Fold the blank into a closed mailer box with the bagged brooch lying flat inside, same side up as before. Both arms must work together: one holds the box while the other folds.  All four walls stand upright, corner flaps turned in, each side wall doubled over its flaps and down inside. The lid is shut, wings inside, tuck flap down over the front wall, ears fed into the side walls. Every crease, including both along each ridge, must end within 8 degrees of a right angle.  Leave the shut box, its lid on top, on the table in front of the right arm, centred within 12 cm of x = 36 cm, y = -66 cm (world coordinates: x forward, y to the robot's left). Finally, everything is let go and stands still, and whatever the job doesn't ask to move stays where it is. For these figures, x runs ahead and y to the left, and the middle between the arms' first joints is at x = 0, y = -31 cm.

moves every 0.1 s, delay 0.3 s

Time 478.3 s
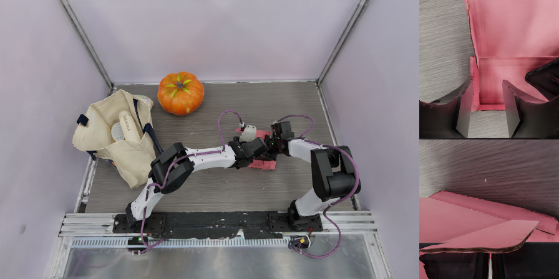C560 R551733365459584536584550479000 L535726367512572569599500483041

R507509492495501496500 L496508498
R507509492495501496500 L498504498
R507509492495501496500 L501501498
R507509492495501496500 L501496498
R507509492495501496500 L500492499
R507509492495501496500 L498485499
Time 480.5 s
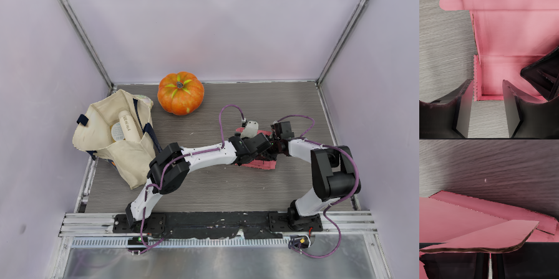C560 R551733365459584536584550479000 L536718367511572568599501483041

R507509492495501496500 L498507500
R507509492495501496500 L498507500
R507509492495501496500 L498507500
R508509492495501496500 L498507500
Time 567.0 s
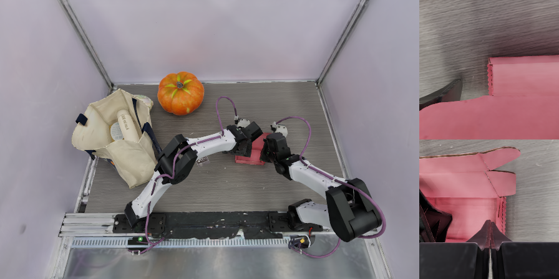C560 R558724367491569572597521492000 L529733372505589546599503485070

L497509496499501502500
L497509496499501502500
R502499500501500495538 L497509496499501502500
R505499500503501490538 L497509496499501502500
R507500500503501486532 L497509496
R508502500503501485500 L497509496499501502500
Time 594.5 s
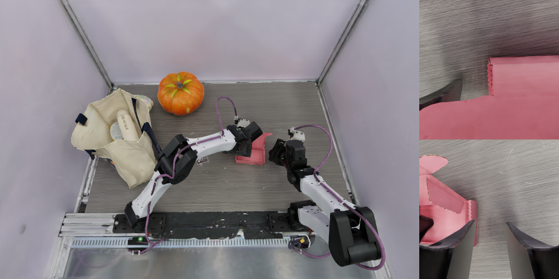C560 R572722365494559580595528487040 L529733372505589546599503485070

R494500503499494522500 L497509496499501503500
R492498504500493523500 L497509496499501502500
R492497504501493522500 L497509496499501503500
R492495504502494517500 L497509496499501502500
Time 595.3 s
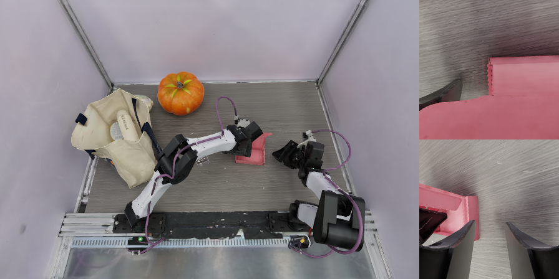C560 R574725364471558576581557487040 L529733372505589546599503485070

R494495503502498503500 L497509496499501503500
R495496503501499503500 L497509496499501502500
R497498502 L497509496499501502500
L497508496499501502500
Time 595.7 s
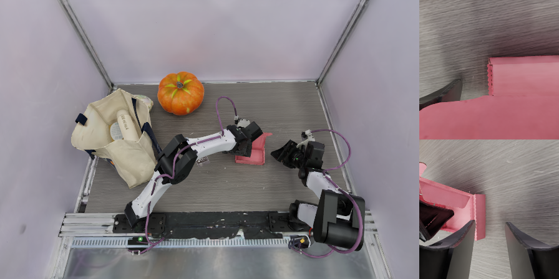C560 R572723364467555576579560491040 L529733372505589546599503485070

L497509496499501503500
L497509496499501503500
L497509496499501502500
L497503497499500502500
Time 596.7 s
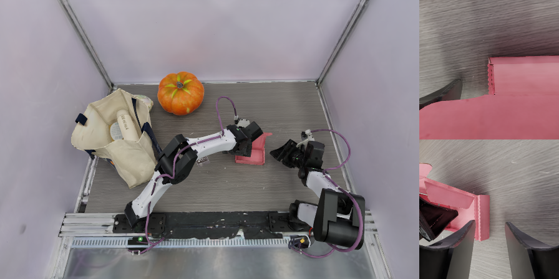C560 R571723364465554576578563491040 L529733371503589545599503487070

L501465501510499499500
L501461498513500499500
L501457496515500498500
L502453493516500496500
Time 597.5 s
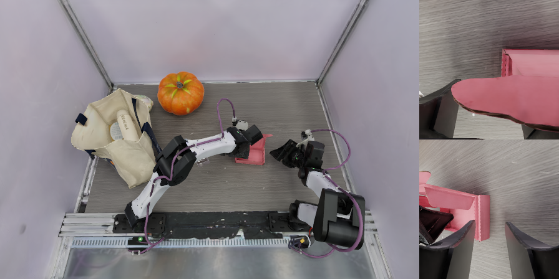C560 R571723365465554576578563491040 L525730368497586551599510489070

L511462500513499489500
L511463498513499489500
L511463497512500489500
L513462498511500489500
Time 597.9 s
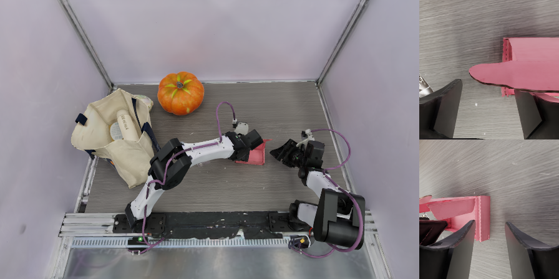C560 R571722365465554577578563492040 L524727366498583556599510489070

L514462502510500489500
L513464504509500490500
L512466503509500491500
L512466503508500491500
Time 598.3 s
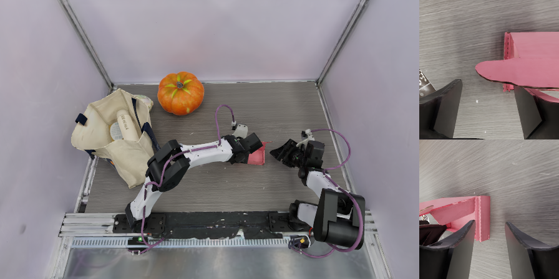C560 R571722365465554577578563492040 L524726365499581559599509489070

L511468502508500491500
L509474502506500493500
L504485502503500496500
L501497501
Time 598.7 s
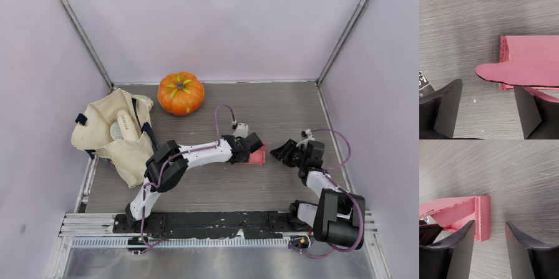C560 R571722365465554577578562491040 L525723365502579562599506489070

L499505500
L499506500
L499506500
L499506499
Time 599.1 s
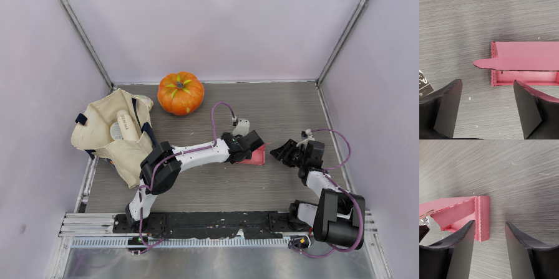C560 R571722365465554577578562491040 L527716366506575566599501490070

L499506499
L500506499
L499506499
L500505498
L500505498
L500504498
L500502499
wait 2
L502498500
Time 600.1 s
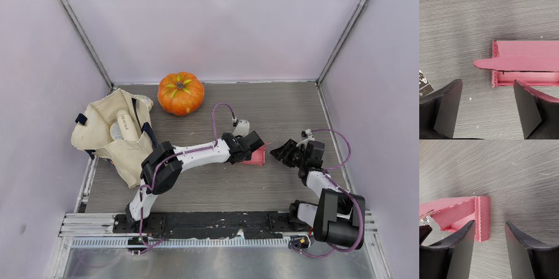C560 R571722365465554577578562491040 L527718365505576565599502490070

L502498500
L502498500
L493496495503497499506
L485494490505494499506
L476492486507491499505
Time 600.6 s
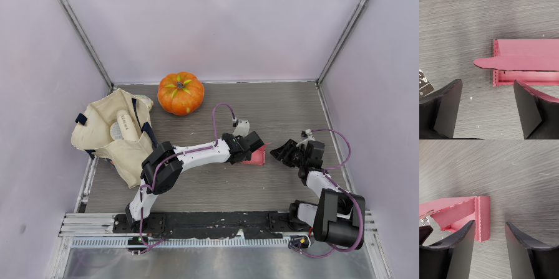C560 R571722365465554577578562491040 L527718365505576565599502489070

L470486483509488499500
L466479492512484497500
L460478501513479497500
L453484506513476499500
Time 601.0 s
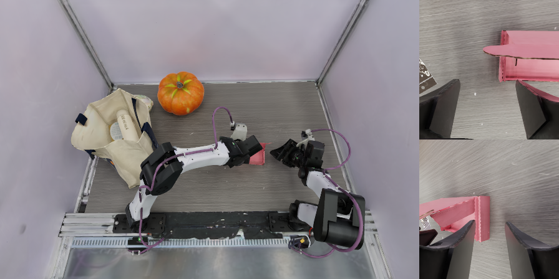C560 R571722365465554577578562491040 L523721362501577564600505492076

L448489506512475501500
L445492506512474503500
L443491507512474503500
L454488508510480502500
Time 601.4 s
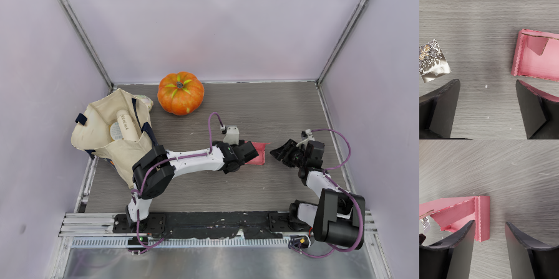C560 R571723365465554577578562491040 L516718359493571570600502508076

L456491509509483502500
L459494509508487502500
L460496508508488503500
L467495507507491503500
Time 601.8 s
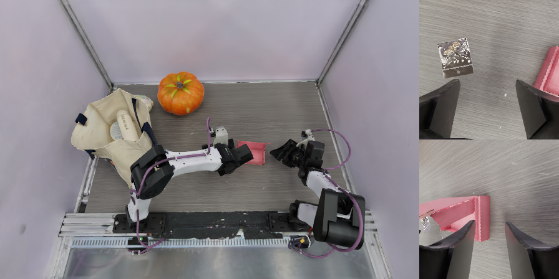C560 R571723365465554577578562491040 L506719360479567571596503527076

L472494507507492502500
L474493506506493502500
L474494506506494502500
L475493506506494502500
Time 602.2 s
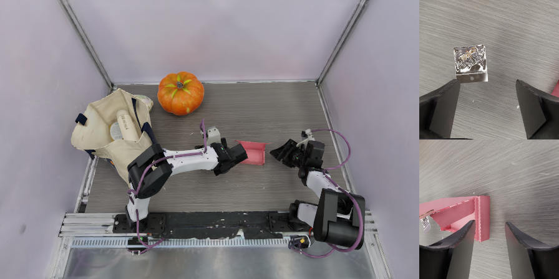C560 R571723365465554577578562491040 L499720361472565570594503535076

L475493506507494502500
L477492507507494502500
L477492507507494502500
L480491507507495501500
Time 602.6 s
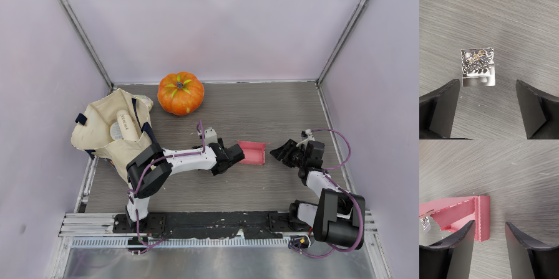C560 R571723365465554577578562491040 L495722361468565569592504539076

L482491506506496501500
L485490505506497501500
L487489505506497501500
L487489505506497501500
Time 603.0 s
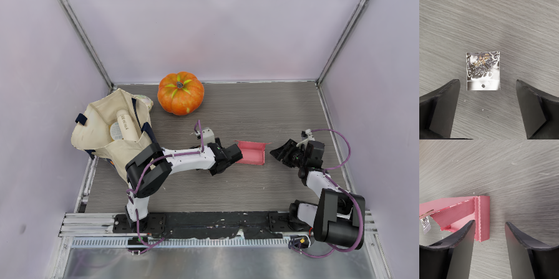C560 R571723365465554577578562491040 L493722362466564569591504541076

L487489505506497501500
L488491504505498501500
L492493504503499501500
L496498502
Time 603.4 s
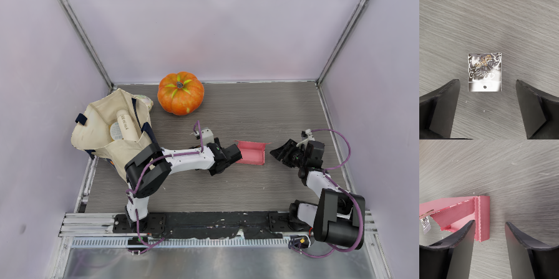C560 R571723365465554577578562491040 L492721362465563570590503543076

hold
L500503499
L500503499
L500503499
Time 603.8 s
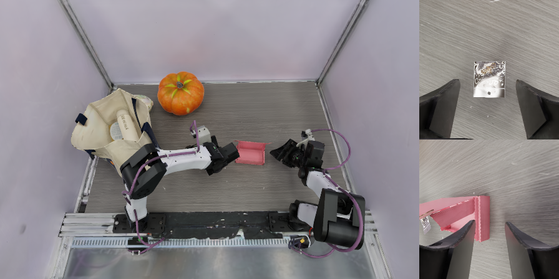C560 R571723365465554577578562491040 L489719363464560571590501544076

L501502499
L501502499
L500502499
hold
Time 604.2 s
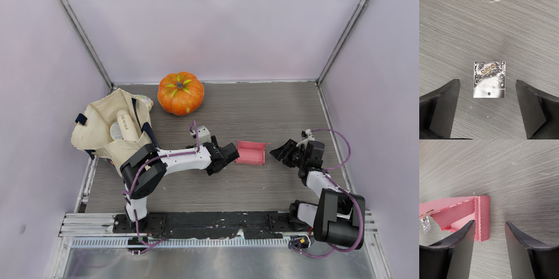C560 R571723365465554577578562491040 L489719363464560572590501544076

hold
hold
L501502499
hold
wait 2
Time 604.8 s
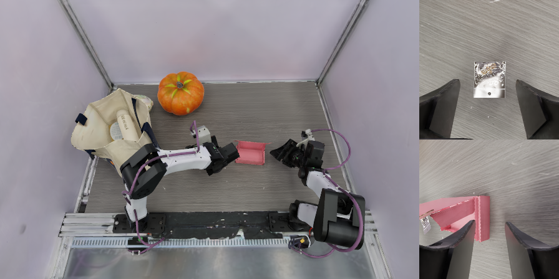C560 R571723365465554577578562491040 L489719363464560572590502544076

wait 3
L501510501
L501517502
L500522502
L499524502499501501500
L499519502
L500515503
L501513503
L500513502
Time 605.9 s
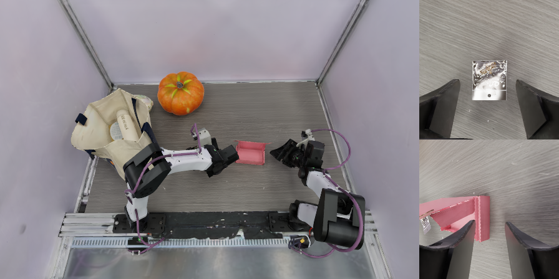C560 R571723365465554577578562491040 L489724363464560572590502543076

L499514501
L498514501
L498512501
L498509501
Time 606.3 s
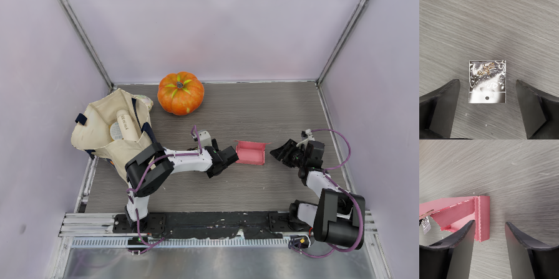C560 R571723365465554577578562491040 L490727364465560572590501543076

L499506500
L498505500
L498505500
L498505500
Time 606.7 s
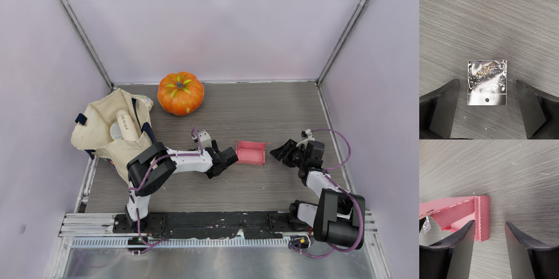C560 R571723365465554577578562491040 L490729364465560572590501543076

L498504499
L498503499
L499502499
hold
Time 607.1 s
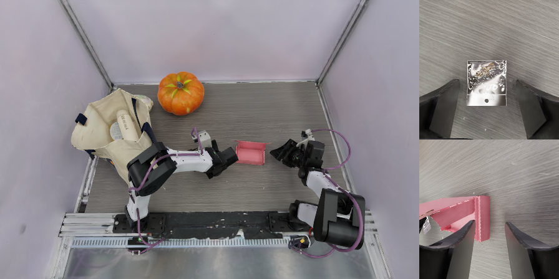C560 R571723365465554577578562491040 L490730364465560572590502543076

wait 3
L500502500
L500505500
L500507500
L500508500
L501508500
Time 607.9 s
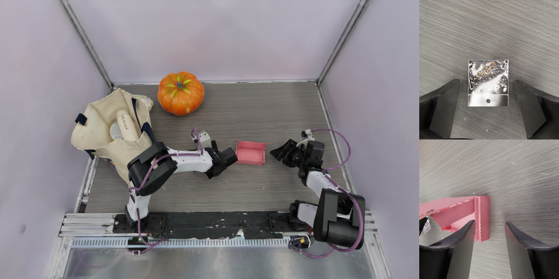C560 R571723365465554577578562491040 L489730364465560572590502543076

L501507501
L500507500
L499507499
L500500500500500500500
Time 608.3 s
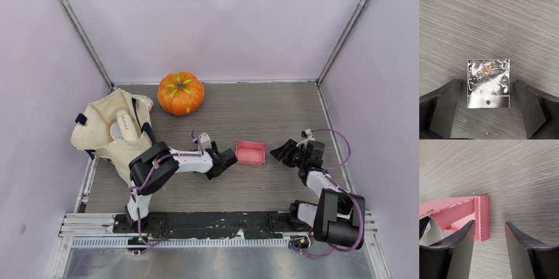C560 R571723365465554577578562491040 L489732364465560572590502543076

hold
hold
hold
L499500499500500501473
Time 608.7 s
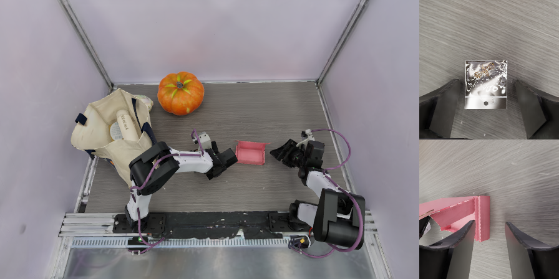C560 R571723365465554577578562491040 L490732365465559572590501543076

L498500499500500501473
L498500499500500501480
L498500499500500501495
L498499499500500501495
L498499499500500501495
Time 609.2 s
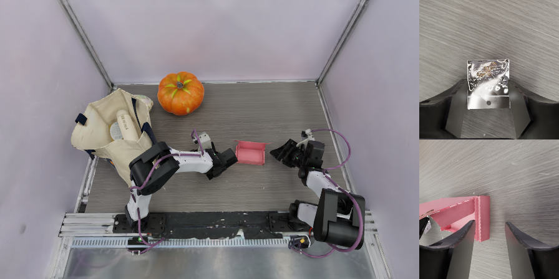C560 R571723365465554577578562491040 L490732365465559573590500543055

L498499499500500501505
L500489499
L501478498
L513465493500506501500
L527453490500511500500
L544454488502515497500
L556460487503518494500
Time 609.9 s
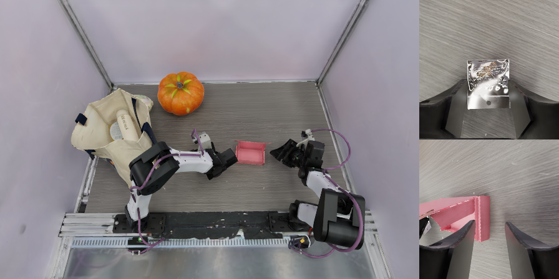C560 R571723365465554577578562491040 L488732364463560571590505543055

L555473486502517495500
L553481486501517496500
L555483487501517495500
L555487487501517496500
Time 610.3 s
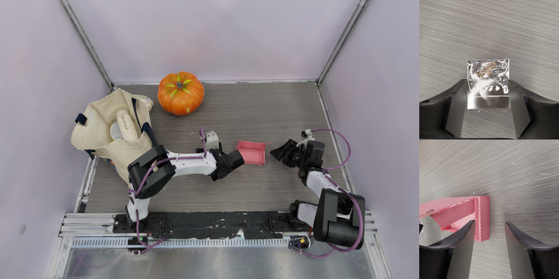C560 R571723365465554577578562491040 L498724360472559575595505531055

L558492489501516496500
L562494493501515495500
L561493497501513494500
L561493497501513493500
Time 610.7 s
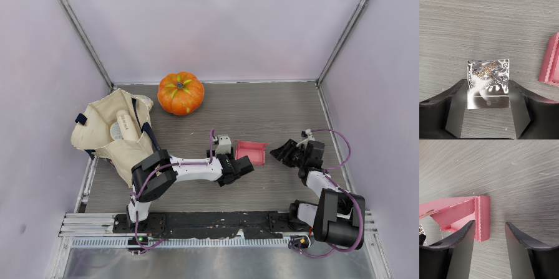C560 R571723365465554577578562491040 L509722356484560578599506516055

L558492497501512493500
L555491496501512493500
L549490496501510494500
L543491497502508494500
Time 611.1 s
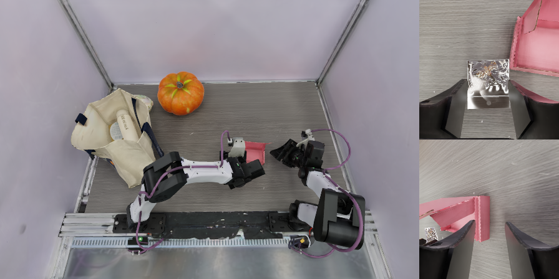C560 R571723365465554577578562491040 L524724355493561579600507503055

L539490499502506493500
L535491499502505493500
L529490499501504493500
L528489499501504493500
